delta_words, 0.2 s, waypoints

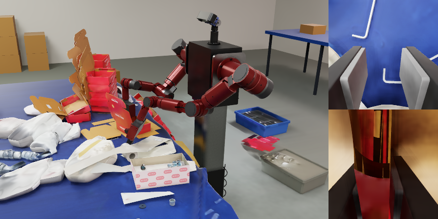R -247 850 2074, 0 100 0, 63 0 -78, 12. L -195 833 1738, -40 91 10, 25 0 97, 29. Camera 877, 0 34 94, 100 0 0

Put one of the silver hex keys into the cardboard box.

R right 0 close 2 L right 1 down 12 cw 1 close 5
